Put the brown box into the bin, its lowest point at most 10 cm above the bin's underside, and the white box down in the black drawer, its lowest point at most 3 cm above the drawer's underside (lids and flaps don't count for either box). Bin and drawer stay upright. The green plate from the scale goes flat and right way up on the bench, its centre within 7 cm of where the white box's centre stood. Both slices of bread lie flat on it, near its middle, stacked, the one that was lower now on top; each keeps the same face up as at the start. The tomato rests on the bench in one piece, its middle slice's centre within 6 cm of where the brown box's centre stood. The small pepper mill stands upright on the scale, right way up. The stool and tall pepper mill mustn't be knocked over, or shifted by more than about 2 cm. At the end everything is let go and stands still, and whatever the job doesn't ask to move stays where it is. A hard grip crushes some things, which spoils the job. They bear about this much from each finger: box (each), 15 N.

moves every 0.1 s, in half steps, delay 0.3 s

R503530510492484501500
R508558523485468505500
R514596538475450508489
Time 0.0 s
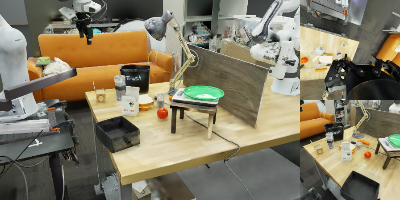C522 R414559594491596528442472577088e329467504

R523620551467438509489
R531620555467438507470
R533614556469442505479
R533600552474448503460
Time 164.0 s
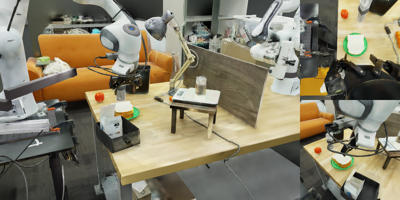C522 R470611533485590541594500533088e391474530

done
